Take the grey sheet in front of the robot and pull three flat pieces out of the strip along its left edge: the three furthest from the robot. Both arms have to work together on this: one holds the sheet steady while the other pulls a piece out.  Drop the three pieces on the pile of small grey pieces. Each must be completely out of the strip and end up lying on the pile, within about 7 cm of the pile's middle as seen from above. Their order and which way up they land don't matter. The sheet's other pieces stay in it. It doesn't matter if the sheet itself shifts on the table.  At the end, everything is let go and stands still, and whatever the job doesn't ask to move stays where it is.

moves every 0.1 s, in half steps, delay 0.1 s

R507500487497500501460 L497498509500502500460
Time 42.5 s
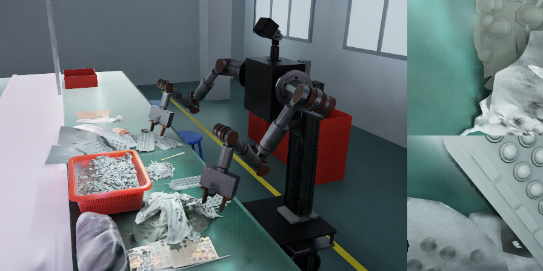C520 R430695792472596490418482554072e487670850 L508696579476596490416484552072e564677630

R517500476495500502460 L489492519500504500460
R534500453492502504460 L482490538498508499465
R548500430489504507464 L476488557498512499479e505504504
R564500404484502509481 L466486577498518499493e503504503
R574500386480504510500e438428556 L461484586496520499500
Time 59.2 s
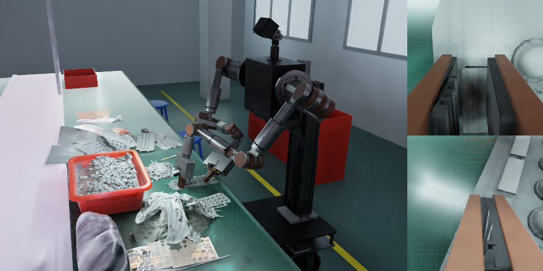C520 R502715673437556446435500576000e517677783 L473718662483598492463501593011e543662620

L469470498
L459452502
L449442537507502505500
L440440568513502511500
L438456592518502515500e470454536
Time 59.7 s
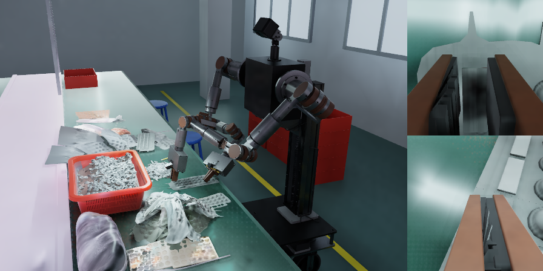C520 R502715673437556446435500576000e517677783 L462707667480598495463497593011e536654624

L439474608519502517500e475458540
R500502500 L440488608517502517500
L443498613520504516500
L448502605518504515500
L451506597516502514500
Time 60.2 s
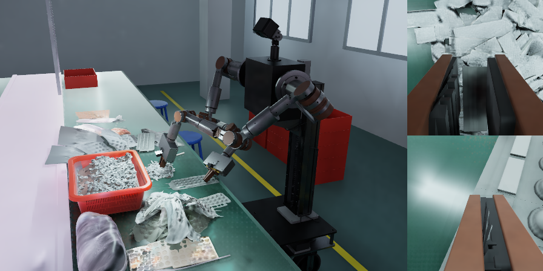C520 R502715673437556446435500576000e517677783 L445703696465593514468474591011e531645637

L468504567512500508500e487462531
L482500538505500504500
L490500516
hold
hold
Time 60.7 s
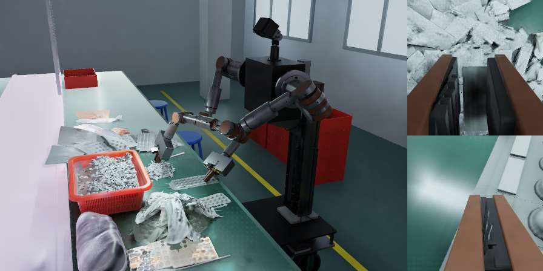C520 R502715673437556446435500576000e517677783 L438704709460589521470465589011e528637644

hold
L500498500500500500514
hold
L509498486498500499495
R500500500 L518500473495500496495
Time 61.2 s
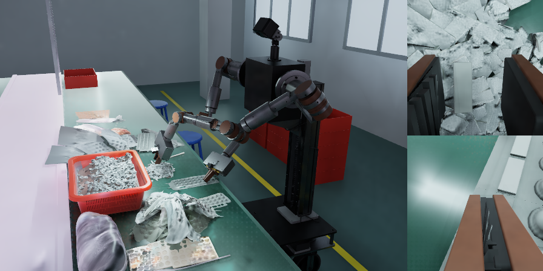C520 R502715673437556446435500576000e517677783 L439703709460589521470465589022e528637643

L540500442490500492496
L560498415485498488500
L570502404482498485500
L580504401482498485500e526552445
L585512403482498485500e535560455
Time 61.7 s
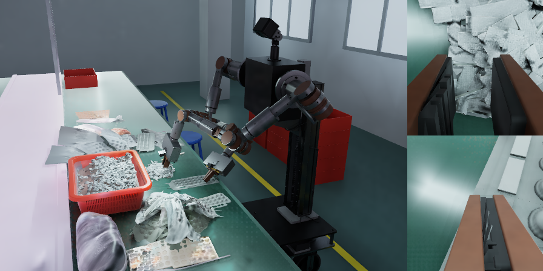C520 R502715673437556446435500576000e517677783 L454703689469595508467481592016e530645629

L591520411483498483500
L586528424484498486500
L578534436485498488500
L558540457492500493500e543552488
L540544476e550556497
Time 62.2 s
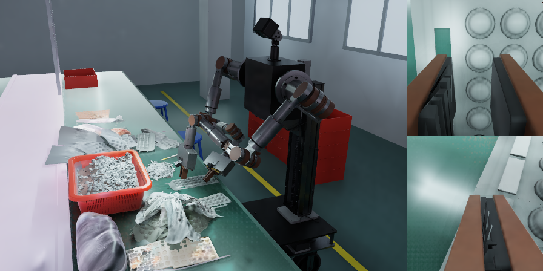C520 R502715673437556446435500576000e517677783 L476709668482598493464500593016e538657617

L526536492
L511524498
L505510498
Le506506506
Le506506508
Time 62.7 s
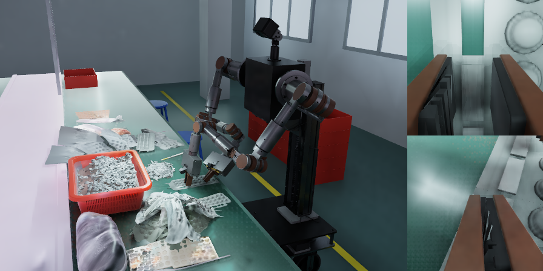C520 R502715673437556446435500576000e517677783 L481716666482598493464500593016e545665617

hold
R502500501
hold
L500502500
L501506503
L501506503
L501506503500498500500
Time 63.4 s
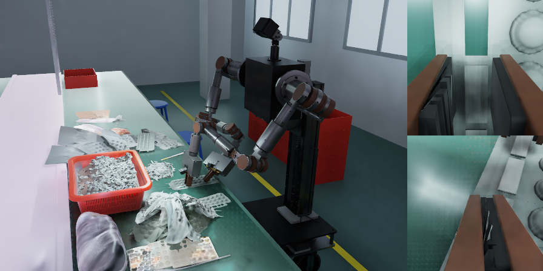C520 R502715673437556446435500576000e517677783 L481717666482598493464500593016e546666617

L502506501e508508513
L502504501e508508513
L502504501
L500504500
L500504500
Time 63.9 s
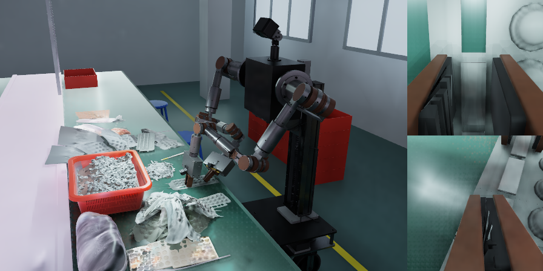C520 R502715673437556446435500576000e517677783 L481718666482598493463500593015e547667619

L500504500
hold
hold
hold
R500502500
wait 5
L500502500498500499495
L500500500498500499495
L499500502500500500495
L500502500500500500495
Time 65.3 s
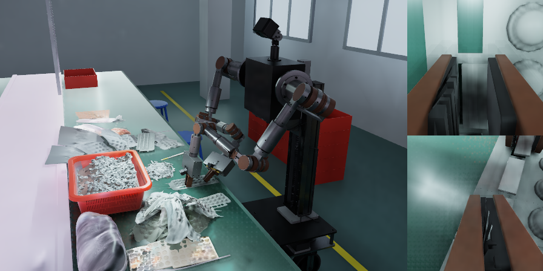C520 R502715673437556446435500576000e517677783 L481718666482598492463501593011e547667620

L500500500500500500495
L500500500500500500507
hold
L500496500
L500492500
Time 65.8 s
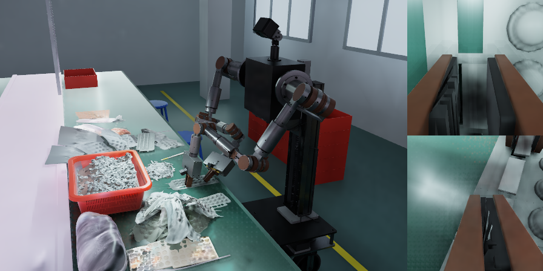C520 R502715673437556446435500576000e517677783 L481718666482598492463501593011e547667619

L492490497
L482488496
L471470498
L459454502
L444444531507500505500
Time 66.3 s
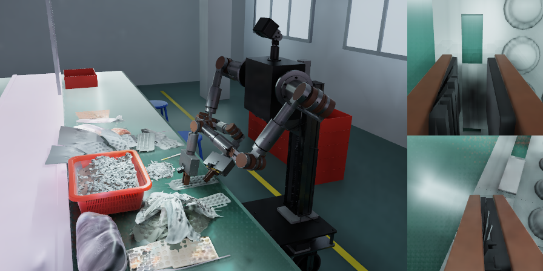C520 R502715673437556446435500576000e517677783 L477714665483598492463501593011e543663621

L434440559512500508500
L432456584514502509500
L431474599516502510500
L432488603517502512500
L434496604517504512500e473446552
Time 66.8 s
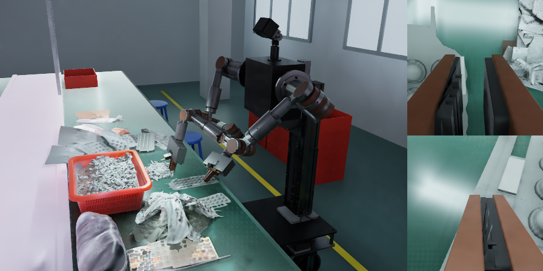C520 R502715673437556446435500576000e517677783 L458703685474597505464486592009e534651632

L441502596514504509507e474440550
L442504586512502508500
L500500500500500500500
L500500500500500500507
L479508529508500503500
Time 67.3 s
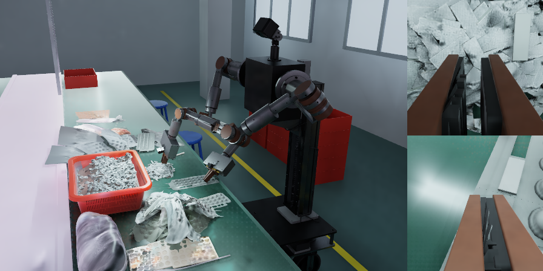C520 R502715673437556446435500576000e517677783 L448704702469594515467475591005e529640640

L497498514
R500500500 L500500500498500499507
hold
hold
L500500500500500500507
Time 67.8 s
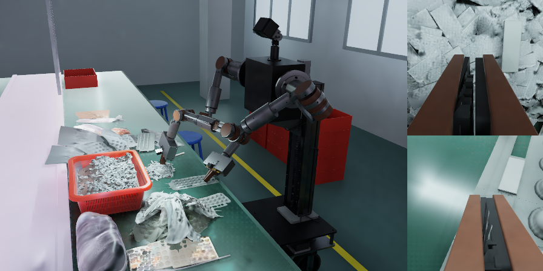C520 R502715673437556446435500576000e517677783 L446705704469594516467473591001e529639643

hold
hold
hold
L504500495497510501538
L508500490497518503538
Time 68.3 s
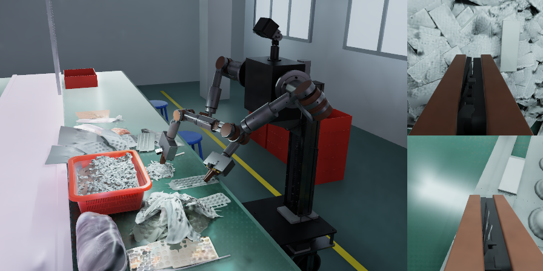C520 R502715673437556446435500576000e517677783 L446704705468593517469473591010e529639642

L515502482495536502518
L521504471490554503500
L523506464487566506500
L527508459485574507500
L528510457485576505500
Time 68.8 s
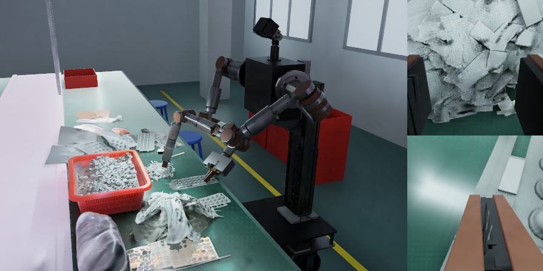C520 R502715673437556446435500576000e517677783 L452704698474594523518481597038e528642631

L527512459485576505500e504510465
L525514458485574507500e507514475
L527520465485574505500
L521524469486568504500
L518526474488560504500
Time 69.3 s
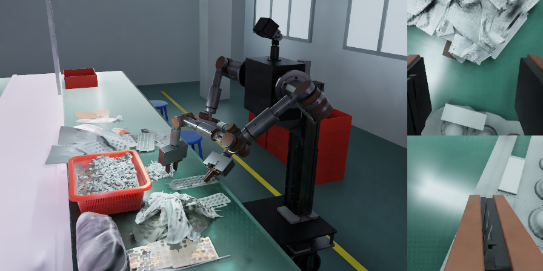C520 R502715673437556446435500576000e517677783 L460709688487596524580496560038e529643622

L510522482492538504500e511518506
L506522489497516501500e514526514
L504516501500506500500
L503512499
L500504500
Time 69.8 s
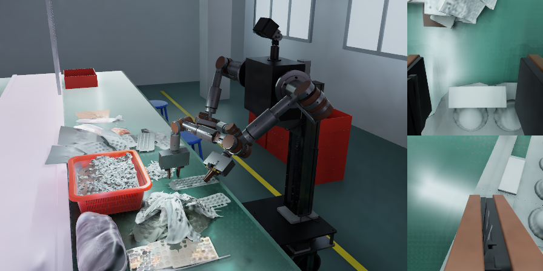C520 R502715673437556446435500576000e517677783 L462714684491597521593500538038e530645622

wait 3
L502502501
L501506503
L501506503
L501506503503500499500
L501506503
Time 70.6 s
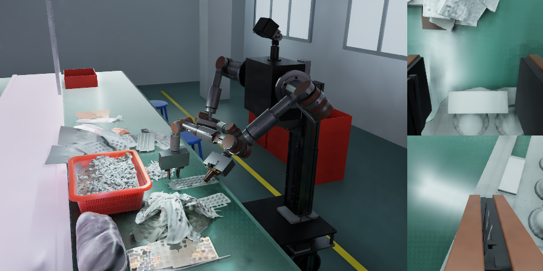C520 R502715673437556446435500576000e517677783 L462715685491597521593500538038e530646622

L503508503e507512509
L501506503e507512509
L501508503
L500508500
L500508500
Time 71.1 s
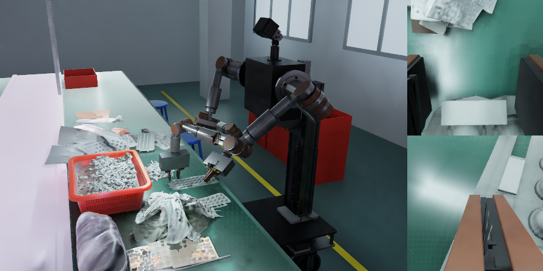C520 R502715673437556446435500576000e517677783 L462717685491597522593500538038e531647624

L502506501
hold
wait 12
L500502500
L500502500500498500495
L500502500500500500495
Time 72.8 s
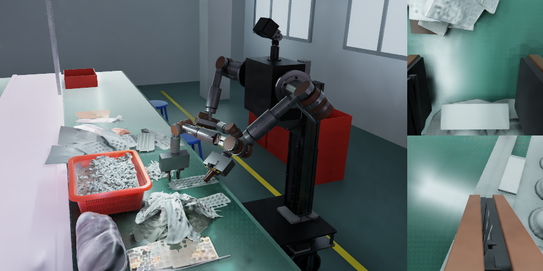C520 R502715673437556446435500576000e517677783 L462718685491597522592500538037e531647624

L500502500500500500495
L502502501500500500495
L502502501500500500495
L502500501500500500495
L503502499500500500495
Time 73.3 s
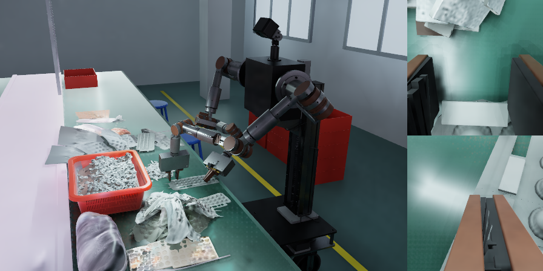C520 R502715673437556446435500576000e517677783 L461718685490597522593501538031e531648624

L500502500500498500507
hold
hold
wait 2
L503496499
L502492501
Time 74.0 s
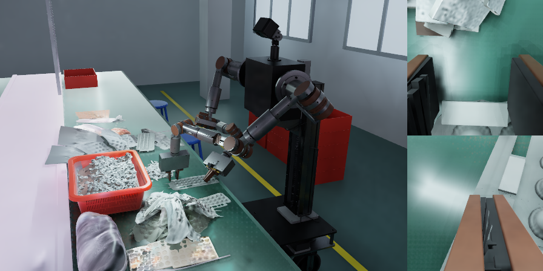C520 R502715673437556446435500576000e517677783 L462718686490597522592501538031e531647624

L499484502
L499476502
L486456516501500504500
R500502500 L474438531500500511500
L457446557502498520500
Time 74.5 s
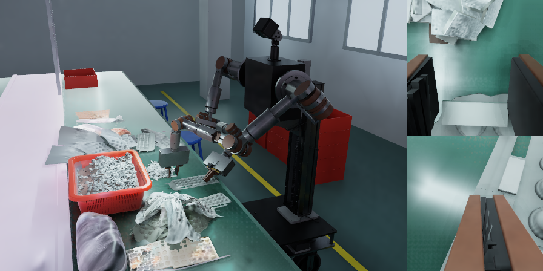C520 R502715673437556446435500576000e517677783 L460711688489597522592502538031e530645625

L440462574501496528500
L439480582501498528500
L438496586501498528500
L456504563499498521500
L475506542498500512500
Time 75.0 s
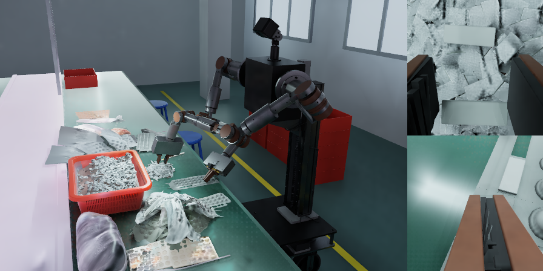C520 R502715673437556446435500576000e517677783 L444704708465591523588524541031e528639639

L488504521
hold
R500500500
hold
hold
L500500500500500500514
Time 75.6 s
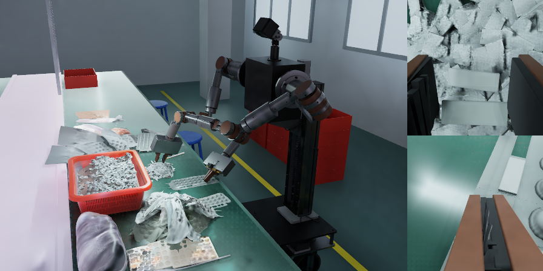C520 R502715673437556446435500576000e517677783 L442705712461590522587528541031e529637644

L500498500500500500508
hold
hold
hold
hold
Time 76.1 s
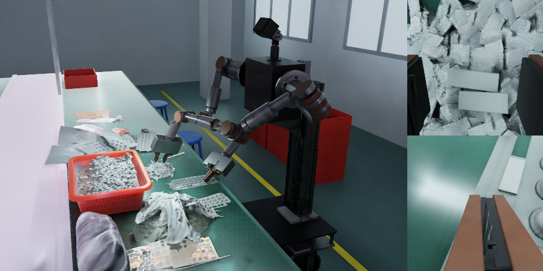C520 R502715673437556446435500576000e517677783 L442705712461590522587528541039e529638644

R502500501
L508500488503490499476
L514498477503480497476
L533500454505458491493
L551498433509438486500
L568502422512426485500
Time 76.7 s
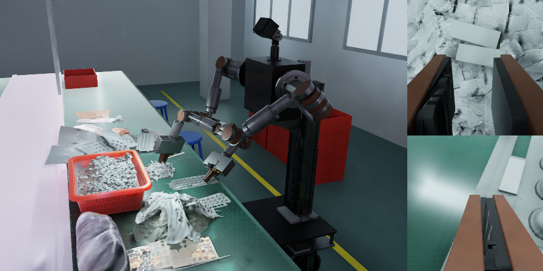C520 R502715673437556446435500576000e517677783 L447703704461591515575522563016e531644639

L579502415512416483500e545574476
L584506419512416483500e549570488
L588510425514416484500
L591518428512418483500
L589522434512418483500
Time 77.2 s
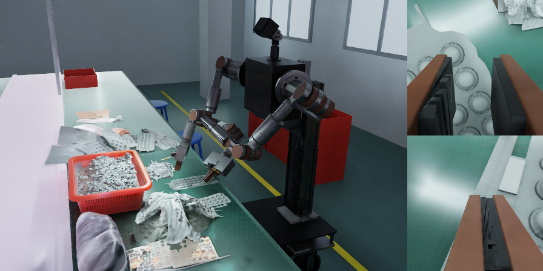C520 R502715673437556446435500576000e517677783 L470704682471596496506506600016e542661633

L579528452511438487500e540542478
L568534465510458491500e532534463
L549538469502478494500
L536540483
R500502500 L522530493
